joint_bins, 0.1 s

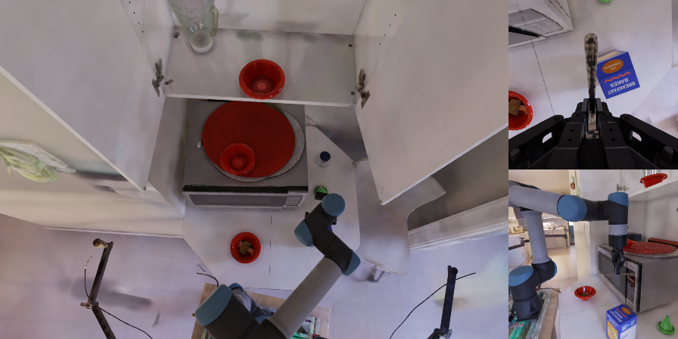R joints -215 -93 107 -104 -90 -33, 453 -153 308, 0 0 -100, -3 -100 0, 7. Camera 140 55 1596, 36 7 -93, 19 -98 0

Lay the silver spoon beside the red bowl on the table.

128 119 130 135 128 121 0
